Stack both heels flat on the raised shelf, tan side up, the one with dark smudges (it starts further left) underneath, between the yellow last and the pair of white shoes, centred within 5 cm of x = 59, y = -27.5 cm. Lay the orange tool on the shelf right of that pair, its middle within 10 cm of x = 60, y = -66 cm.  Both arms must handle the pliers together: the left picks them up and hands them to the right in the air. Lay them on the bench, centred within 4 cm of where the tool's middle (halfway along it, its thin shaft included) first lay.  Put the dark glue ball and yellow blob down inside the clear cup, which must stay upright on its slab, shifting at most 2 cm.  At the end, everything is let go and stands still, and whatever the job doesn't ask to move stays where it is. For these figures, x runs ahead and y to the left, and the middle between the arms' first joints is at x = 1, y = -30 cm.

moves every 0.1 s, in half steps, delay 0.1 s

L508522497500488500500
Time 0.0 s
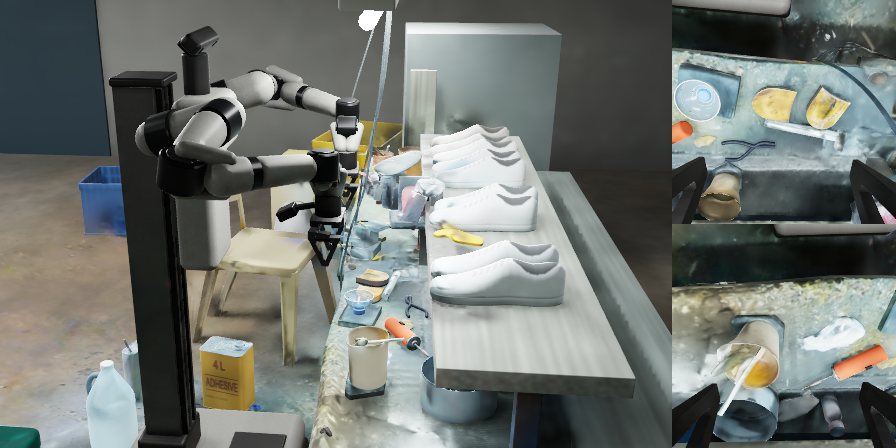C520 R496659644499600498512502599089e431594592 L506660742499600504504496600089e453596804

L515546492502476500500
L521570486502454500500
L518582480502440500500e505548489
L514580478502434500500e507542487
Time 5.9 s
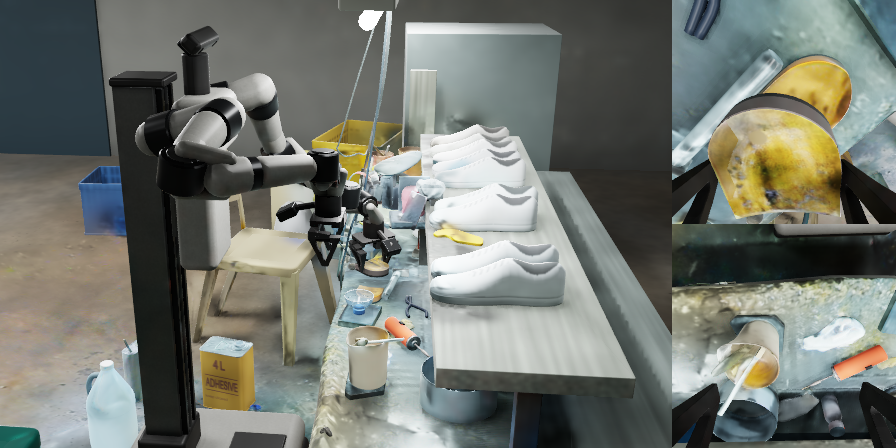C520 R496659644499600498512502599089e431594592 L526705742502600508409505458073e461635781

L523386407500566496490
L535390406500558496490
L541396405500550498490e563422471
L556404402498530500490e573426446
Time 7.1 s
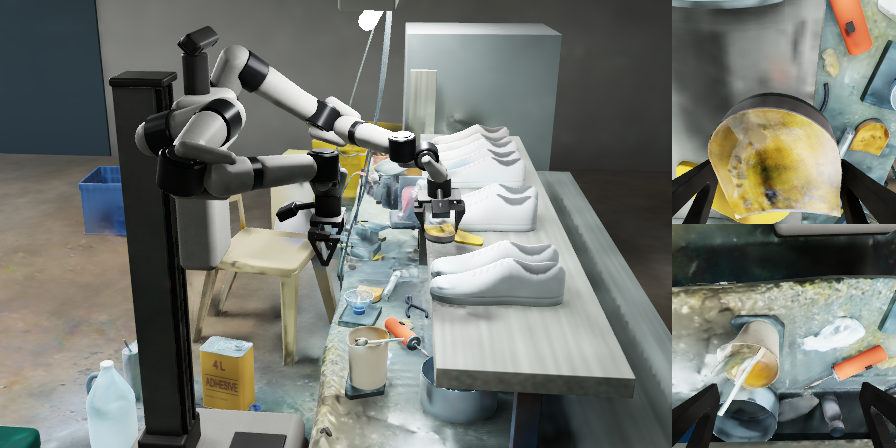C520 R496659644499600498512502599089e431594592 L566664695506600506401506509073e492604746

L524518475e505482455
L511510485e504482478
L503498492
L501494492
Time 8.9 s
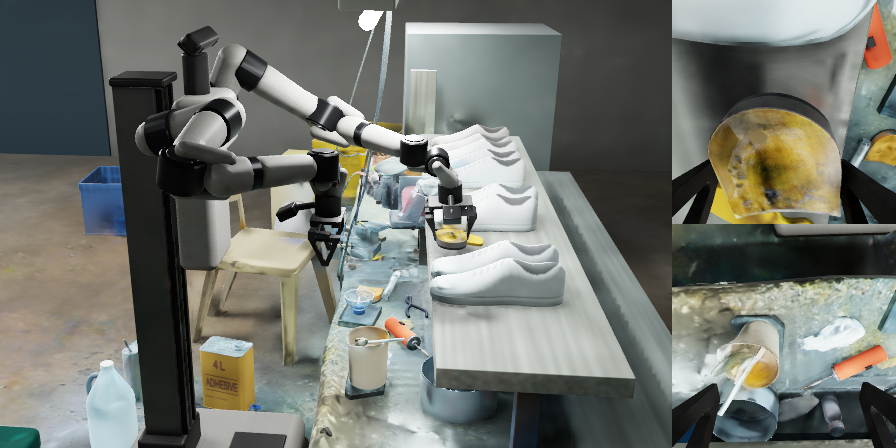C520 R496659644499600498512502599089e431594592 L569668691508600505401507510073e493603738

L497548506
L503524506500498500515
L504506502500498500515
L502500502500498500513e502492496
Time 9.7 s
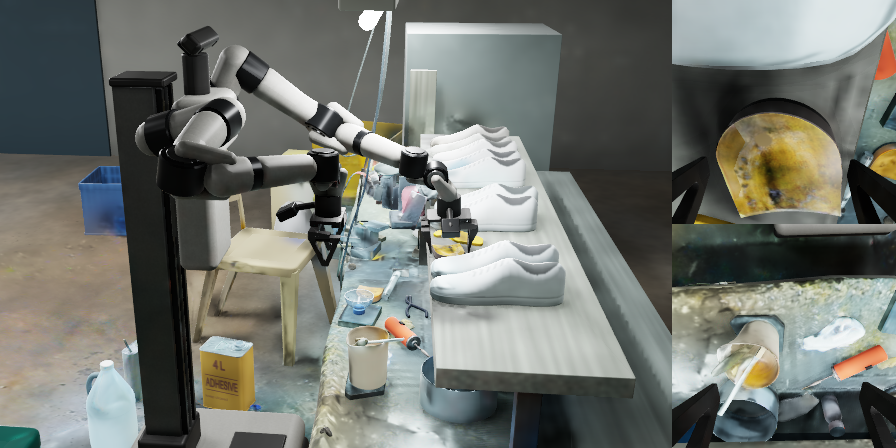C520 R496659644499600498512502599089e431594592 L569675691507600505401507509086e493605736

L500502504
hold
hold
hold
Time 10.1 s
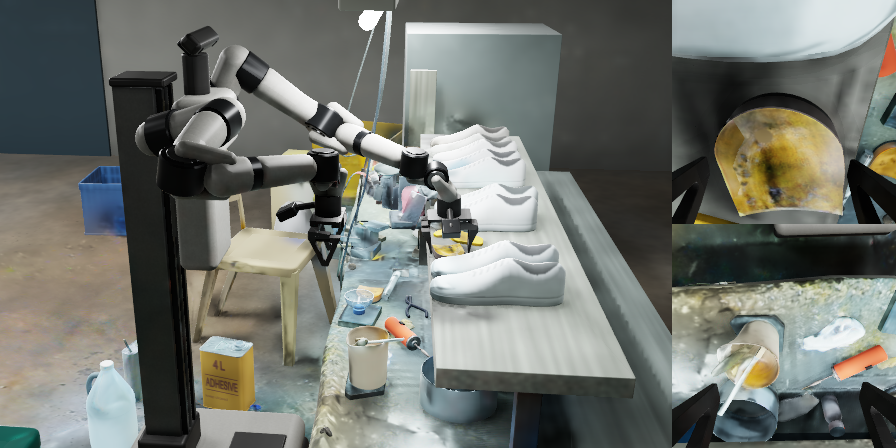C520 R496659644499600498512502599089e431594592 L569675692507600505401506508086e493604737

L498478500500504500500
L496456498
L488444505500510500500
L481450508500514500500
L453466531504522500500
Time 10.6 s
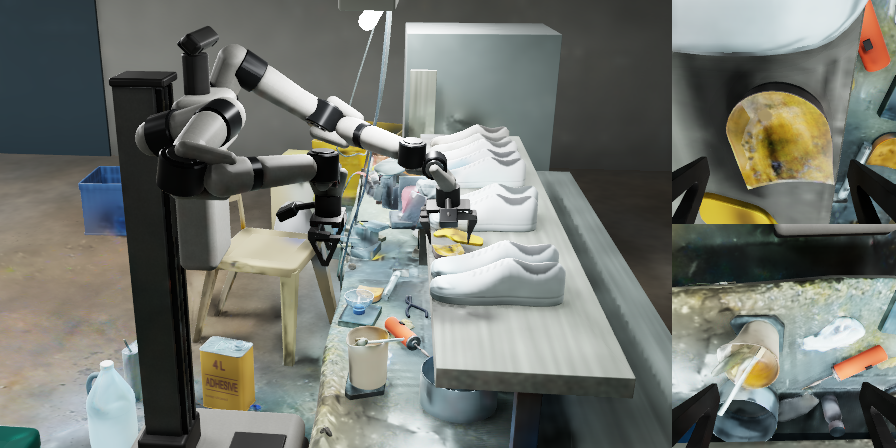C520 R496659644499600498512502599089e431594592 L568667691508600504401507514086e493602742

L433472549504530502500e482458602
L410488568506546501500e469452626
L414492581506560495500
L406516586506570497500
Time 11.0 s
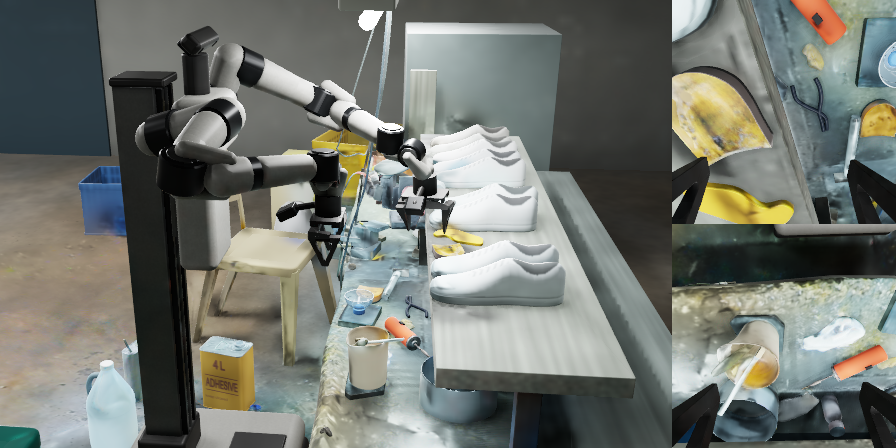C520 R496659644499600498512502599089e431594592 L553663699509600504409506541086e489595761

L405536588506574499500
L414552585506574501500
L426558580506572499500
L435574575506572499500
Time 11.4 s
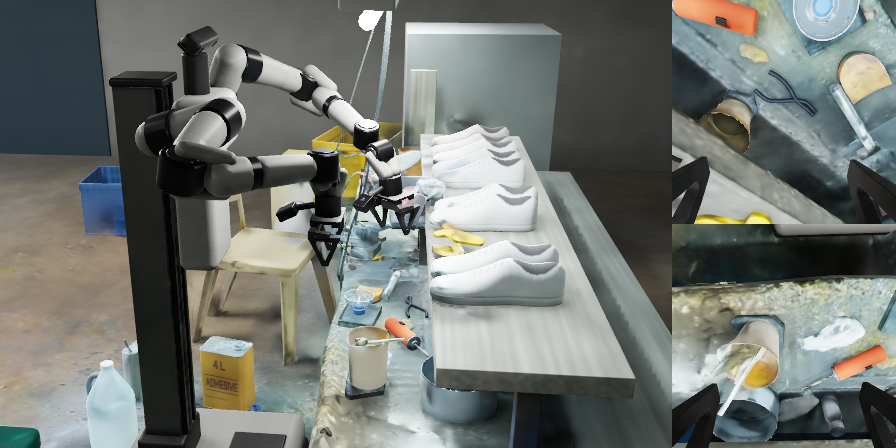C520 R496659644499600498512502599089e431594592 L536670714512599502443505582086e477589781

L435590571506576501500
L447606572506574501500
L455616573506572501500
L467614568504558502500
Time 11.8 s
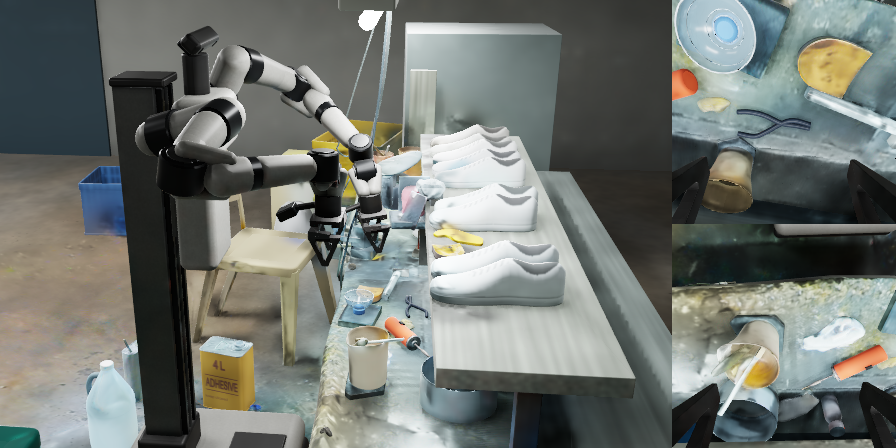C520 R496659644499600498512502599089e431594592 L526688727514599499495502600086e472591786

L472610557502546504500e498560502
L483582532500528502500e500556498
L489560515500514502500
L496528500500506502500
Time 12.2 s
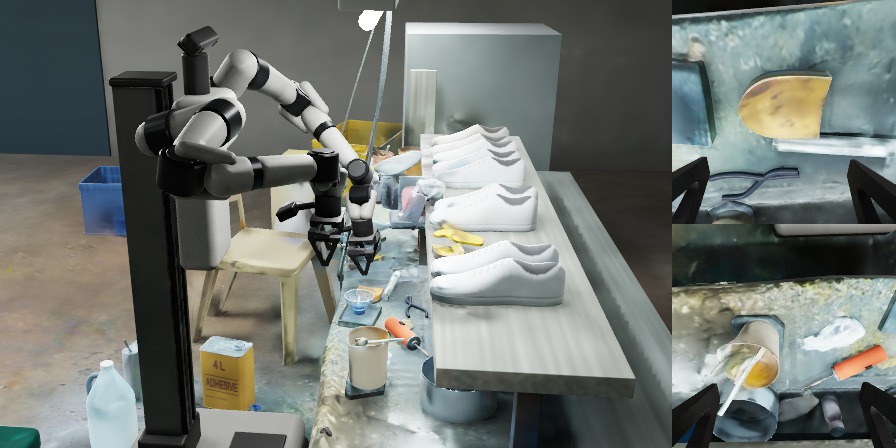C520 R496659644499600498512502599089e431594592 L521707739512599498522499598086e472600787

L504506496
L503496494
L504498498
hold
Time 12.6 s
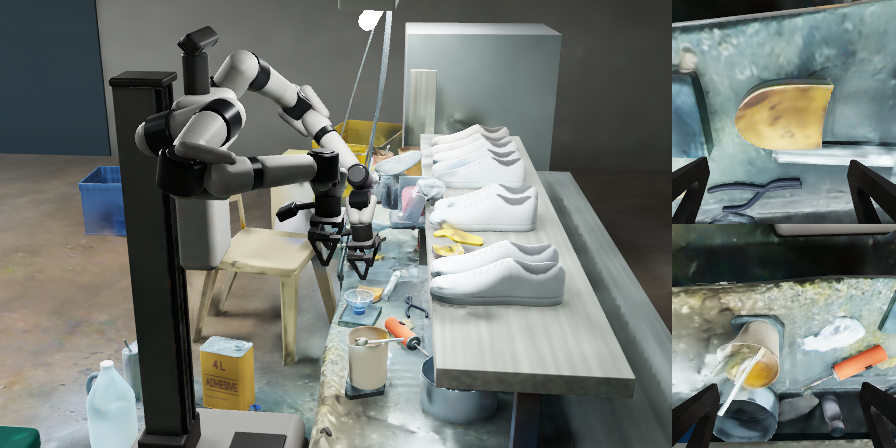C520 R496659644499600498512502599089e431594592 L521709739512599498524499597086e472603785

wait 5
L500524498
L502548498
L500560496
L497558492
L503532492
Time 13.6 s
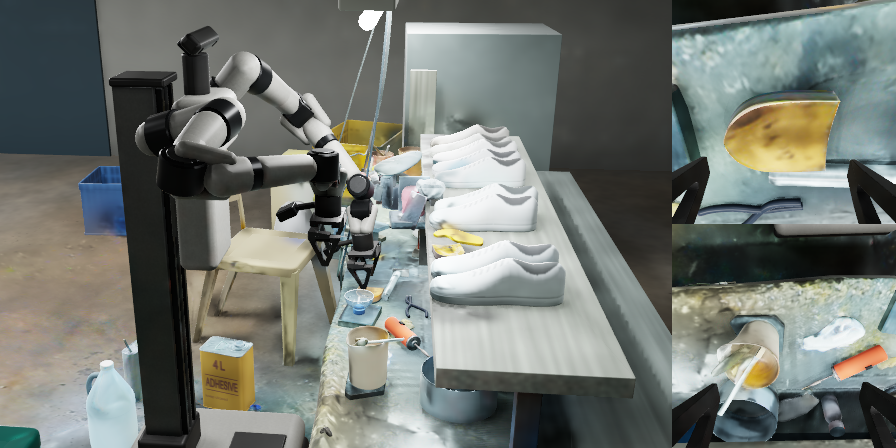C520 R496659644499600498512502599089e431594592 L522718739511599498524499597086e473607783

L503510494
L504500496
L506500499
L506498499
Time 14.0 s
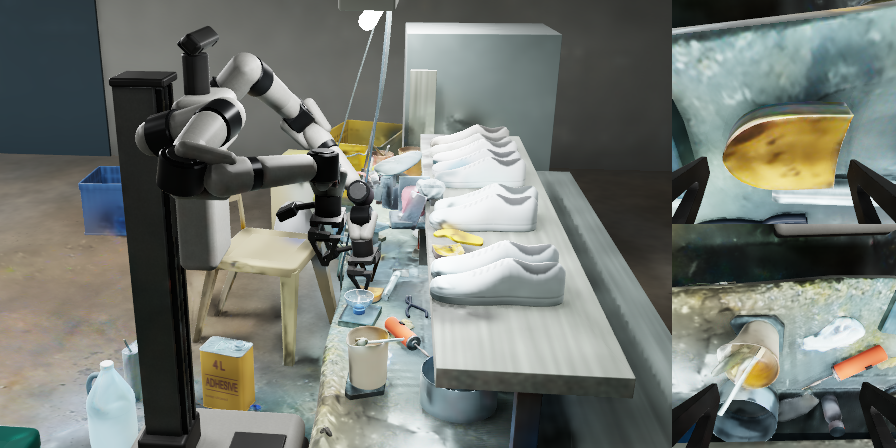C520 R496659644499600498512502599089e431594592 L521720738511599498524499597086e474610782

L506498499
hold
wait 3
L504516498
L508530497
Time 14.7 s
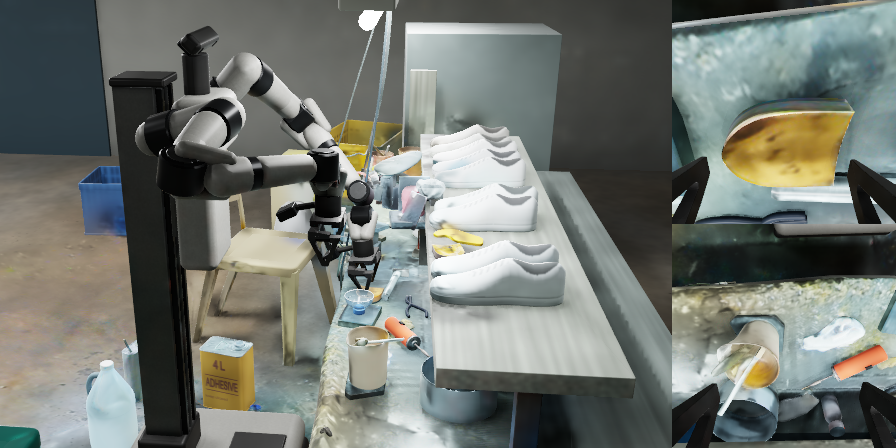C520 R496659644499600498512502599089e431594592 L522721738512599498524499597086e474611782

L504536496
L495534494
L498520496498500500479
L500508498498498500479
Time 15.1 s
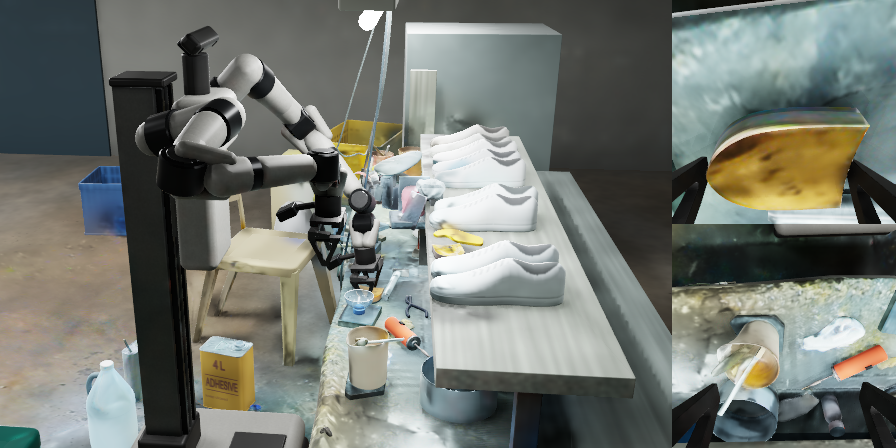C520 R496659644499600498512502599089e431594592 L523726738512599498524499597083e475614779

L498502498500498500485
L500502500500500500485
L500502500500500500485
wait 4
L496480498500496500490
L496456498
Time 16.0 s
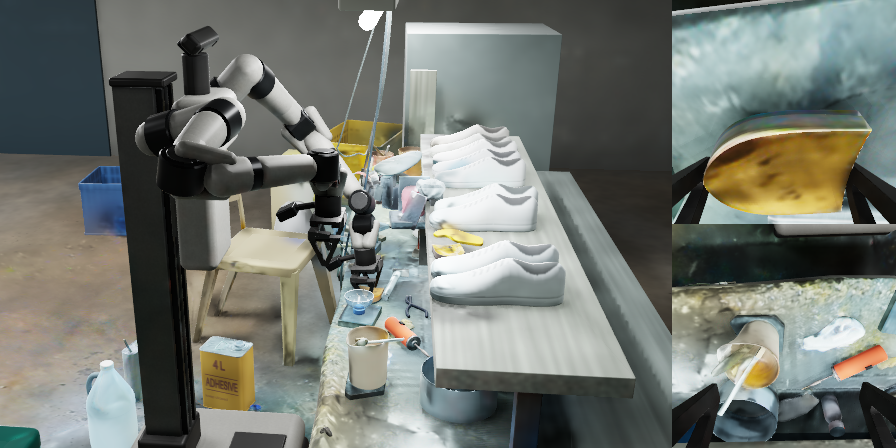C520 R496659644499600498512502599089e431594592 L523726738512599497523500597081e474614780

L497416490500484500490
L507386489504474500490
L518372478504464498490
L525374471502458498490
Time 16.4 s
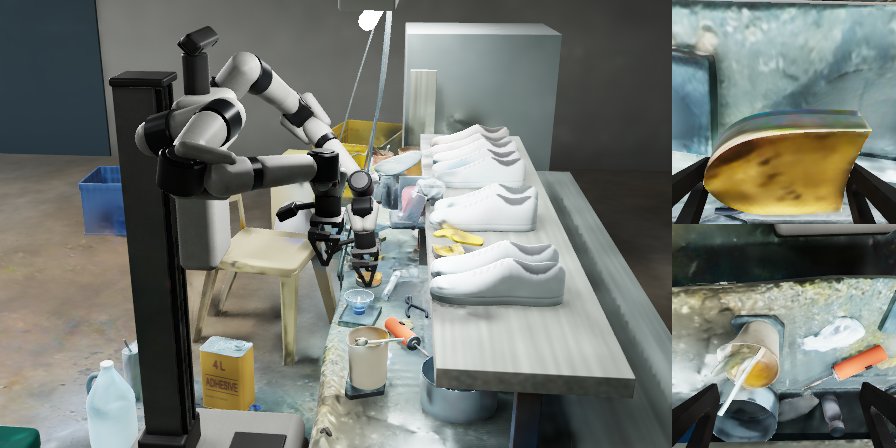C520 R496659644499600498512502599089e431594592 L524710734512599498508501600081e473606784

L533380464502452500490
L542382459502450500490
L560384454502450498490e513480491
L563390449502452498490e522490482
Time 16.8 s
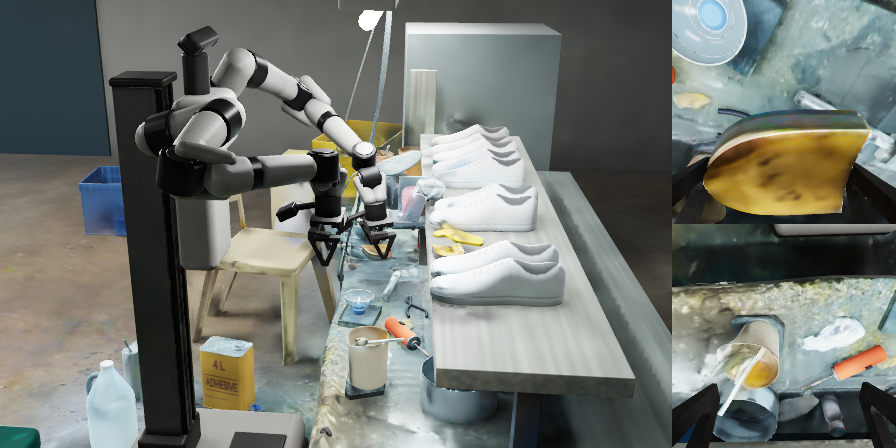C520 R496659644499600498512502599089e431594592 L533684726511599504468500595081e474596785

L568406441500458500490
L568418435500466502490
L585426429500476500490
L591432426500486500490
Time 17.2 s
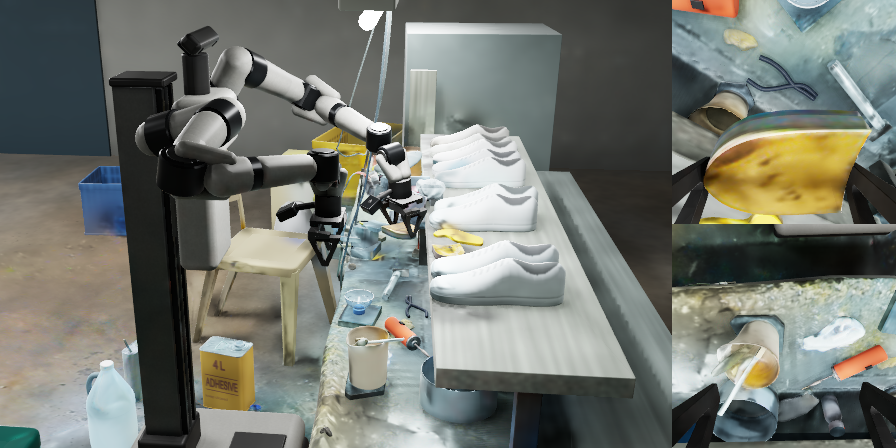C520 R496659644499600498512502599089e431594592 L548668714510599507444500583081e482597775

L586452413
L581464403
L561476409502506500490e538486383
L544482419502506500490e527476393
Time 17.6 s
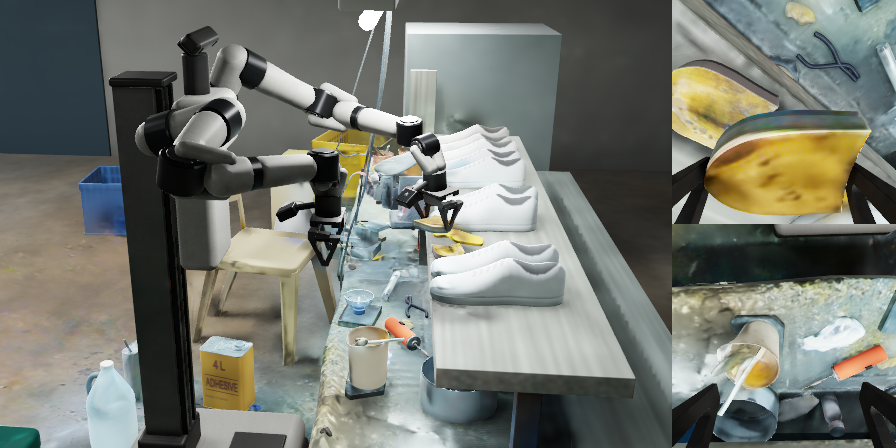C520 R496659644499600498512502599089e431594592 L563662701509599506440500580081e490598759

L528490443502506498490
L520498458500506498490
L508500479
L503498494
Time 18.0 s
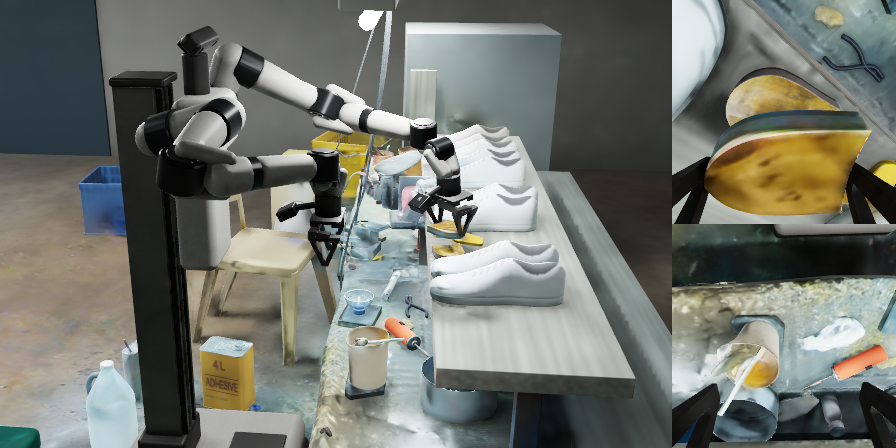C520 R496659644499600498512502599089e431594592 L569662691508599507442499581081e494596744

L500496498
L500496498
L500496498
L500496500
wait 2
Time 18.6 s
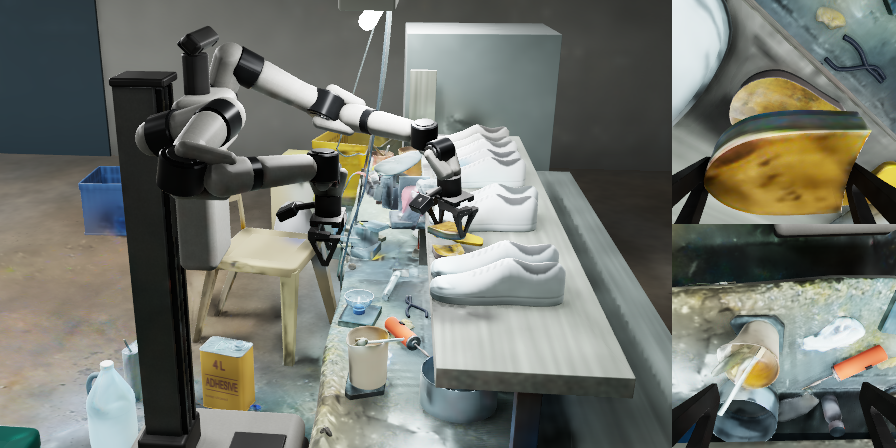C520 R496659644499600498512502599089e431594592 L569662691509599507442499582081e494596743

L502496498
hold
hold
hold
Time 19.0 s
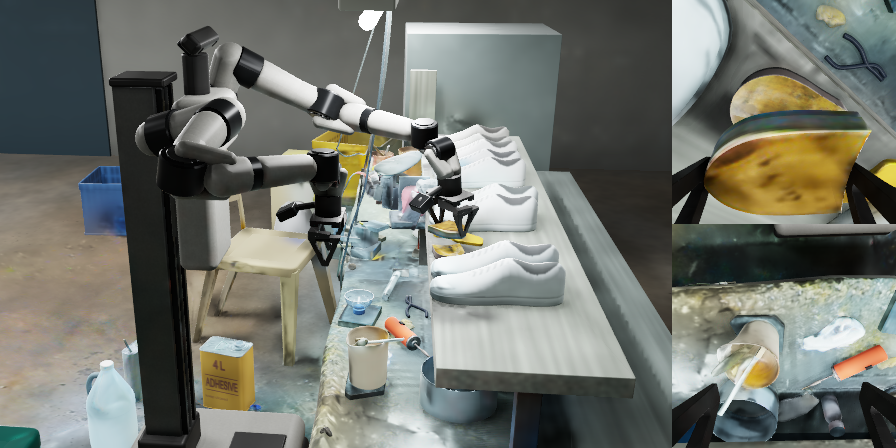C520 R496659644499600498512502599089e431594592 L569661691509599507443499582081e494596743

hold
L498518498
L496534496
L493546495
L492556499500500502490
L494544503
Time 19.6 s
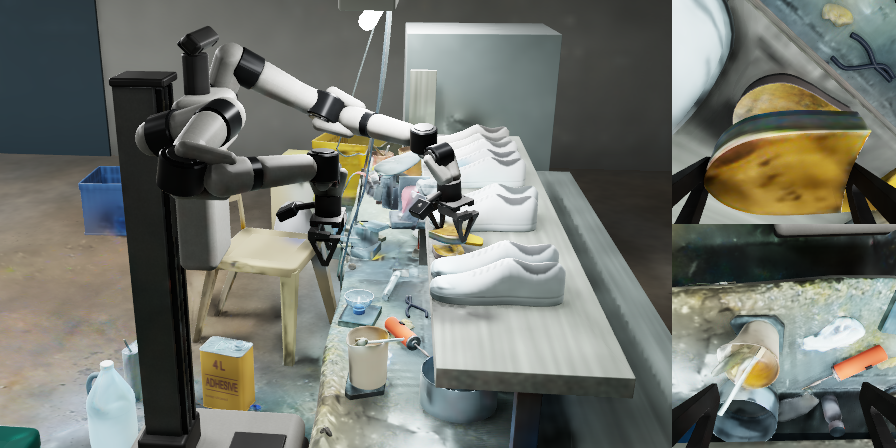C520 R496659644499600498512502599089e431594592 L570665690511599507443501582081e494598742

L494532501e499502488
L496520498500502502514e501496488
L498506496500502502510
L498500496498500502508
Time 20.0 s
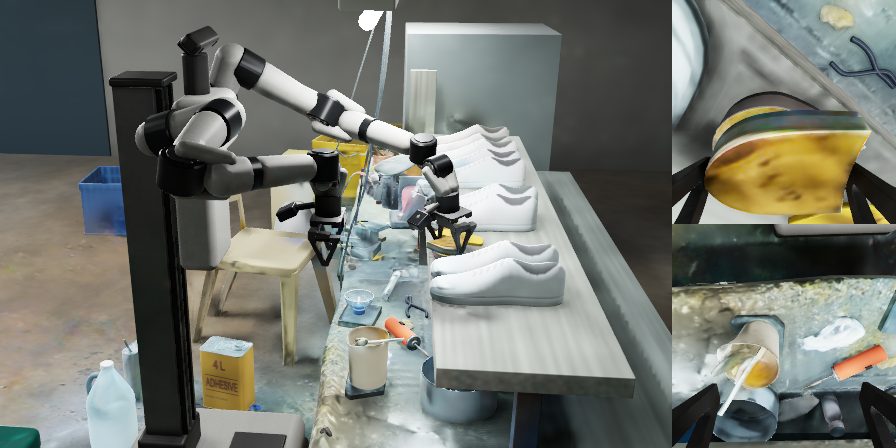C520 R496659644499600498512502599089e431594592 L569671691510599507444499583084e493599741

hold
hold
hold
hold
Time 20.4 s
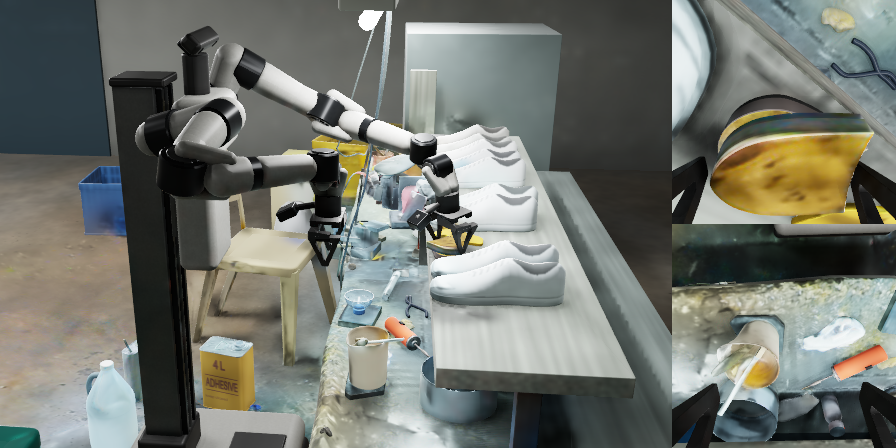C520 R496659644499600498512502599089e431595592 L569671690510599507444500583088e493599740

hold
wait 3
R513518513500506500468 L500482500
R525534526502510500468 L500464498
R546562552504526498481 L495456511
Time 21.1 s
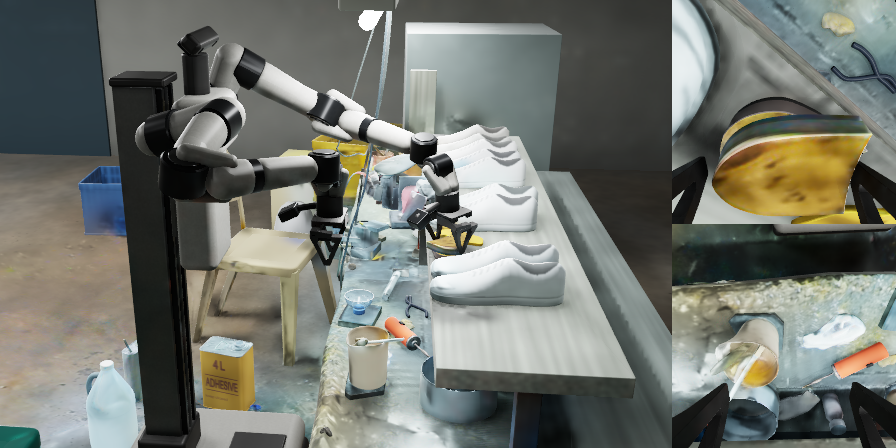C520 R498660645500600498515502599067e433598593 L568670690509599506444500583088e493598742

R561578568504540498500e544594534 L490456517
R567584586508550497500e549594547 L469458553502500502461
R581570586507556493500 L454454581501498506461
R590562589509562489500 L443458606501496506474e464440614
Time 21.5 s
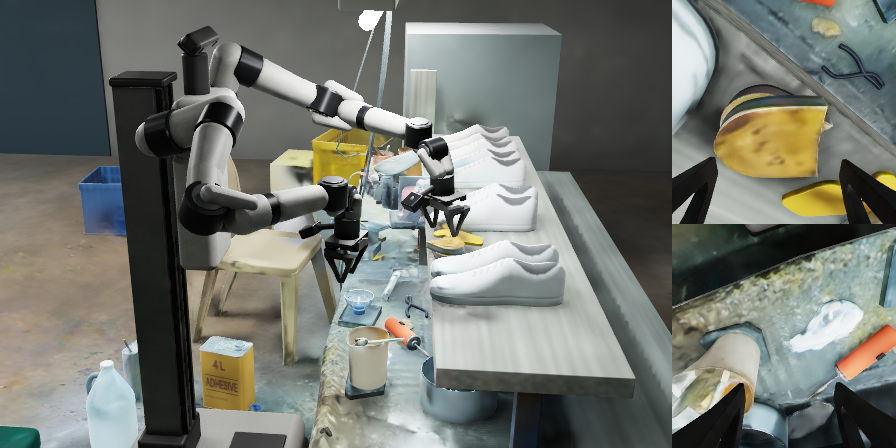C520 R509676657501600500544500590056e440617600 L564661693507600503445501584066e492593751

R576578591510564495500e548586575 L434466617501496506494e451434614
R569590583510562497500e548568579 L423482614499498506500
R581584568507558493500 L423490612497496506500
R578580550507546491500 L417504613497496506500
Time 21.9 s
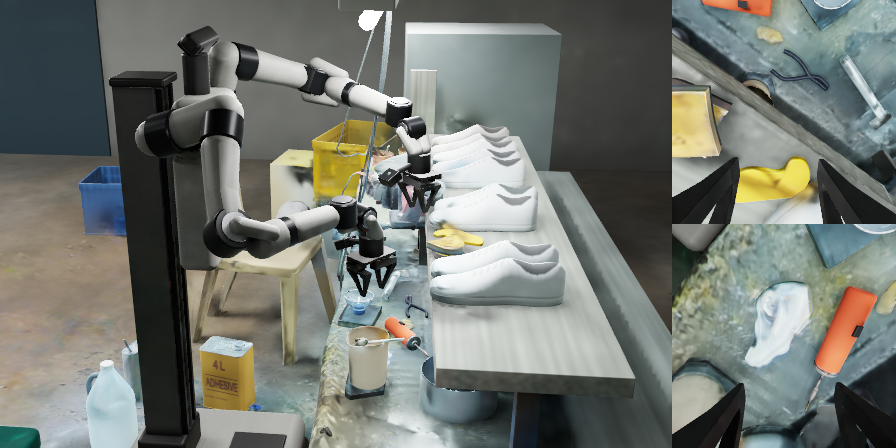C520 R524693672505600502579495562056e449633614 L549654713502600501445500583048e482583773

R555590545508536495500 L415506611
R529578525504522500500e521522550 L422502599
R516558514502512500500e517506530 L428498586
R513520509 L446496564
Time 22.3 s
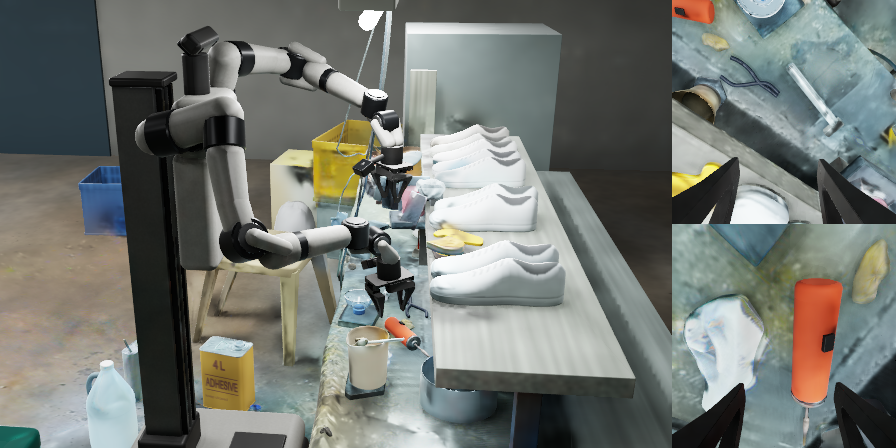C520 R534710678508600503590492543056e453642627 L534655734500600501443500582048e468575788

R513500505 L458496545
R508494501 L480498522
R506494501 L488500503
R506496501 L493504495
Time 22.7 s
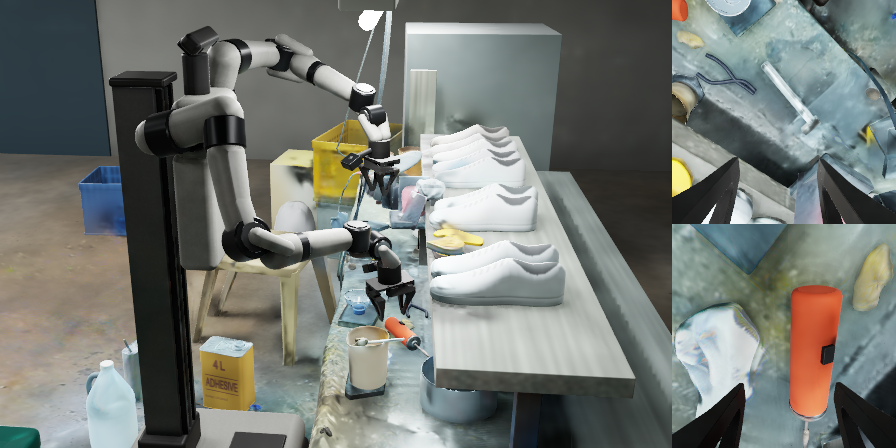C520 R534712678508600503590491542056e455642628 L528654742501600501442500582048e460571792

R504498500 L493504495
R504496502 L494504497
R504498500 L494504497
L496502496
hold
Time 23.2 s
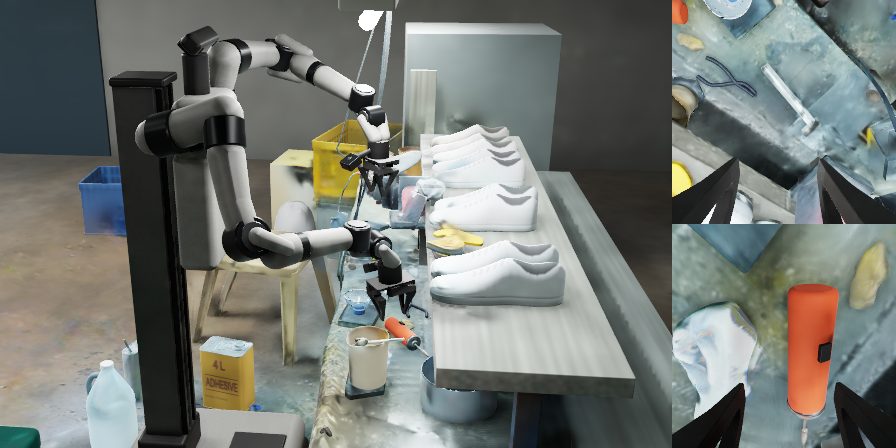C520 R535712678509600503591491541056e455642629 L528654742500600501443500582048e460571792

hold
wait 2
R512512499
R526522495
R531538493
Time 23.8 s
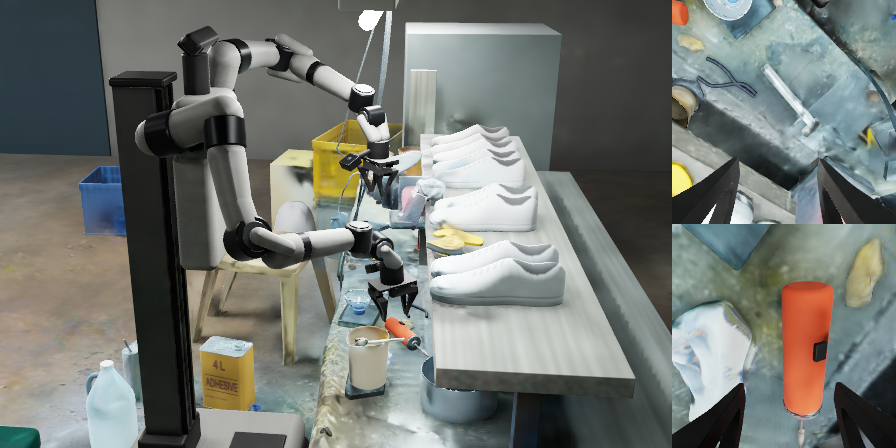C520 R537714678509600504591491541056e456642631 L527654741500600501443500582048e460571792

R534546497500498500500
R520548502
R511542505
R505532506
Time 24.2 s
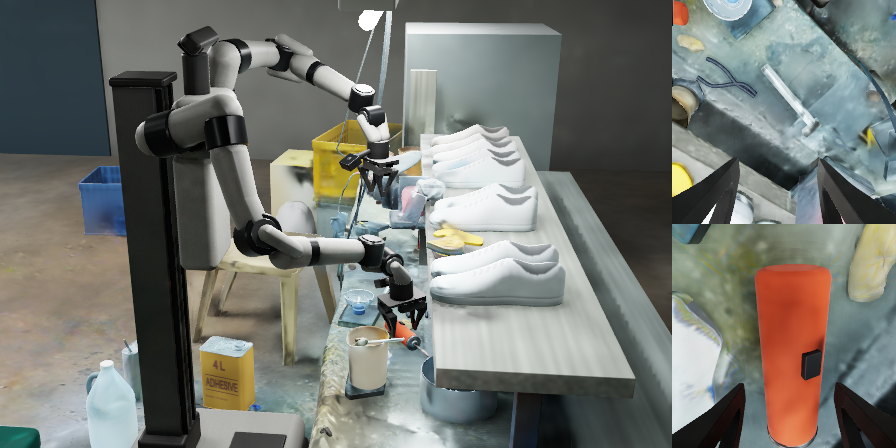C520 R542722677508600503591491541056e460642636 L527654741500600501443500582048e460571792

R502526504
R500514502500498500463
R498504502500498500463
R500502500500498500476
